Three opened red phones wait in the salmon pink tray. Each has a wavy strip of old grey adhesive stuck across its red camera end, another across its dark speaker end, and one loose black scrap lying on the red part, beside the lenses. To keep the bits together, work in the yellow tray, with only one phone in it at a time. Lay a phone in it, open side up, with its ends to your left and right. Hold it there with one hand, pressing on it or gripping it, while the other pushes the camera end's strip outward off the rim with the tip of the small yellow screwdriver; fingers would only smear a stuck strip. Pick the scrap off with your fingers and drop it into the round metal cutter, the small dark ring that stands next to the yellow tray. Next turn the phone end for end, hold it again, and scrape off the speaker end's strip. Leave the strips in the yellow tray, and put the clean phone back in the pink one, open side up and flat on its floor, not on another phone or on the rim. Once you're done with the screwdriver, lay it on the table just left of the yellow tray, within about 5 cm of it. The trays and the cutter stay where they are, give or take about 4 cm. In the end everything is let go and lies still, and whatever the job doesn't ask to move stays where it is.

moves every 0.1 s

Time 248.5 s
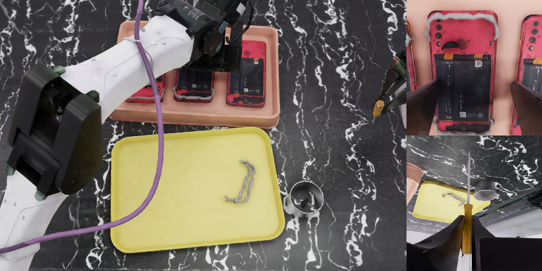C564 R578642334482598491557503418010 L500668369497581558600504499089

L490473498498502497500
L489474498498501497500
L492473498499501497500
L497472498501502497500
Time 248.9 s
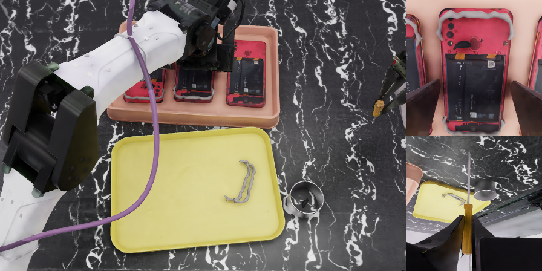C564 R578642334482598491557503418010 L496668369496583555600504500089

L501470498502502497500
L502470498502503497500
L502470499502502497500
L503470499502502496500
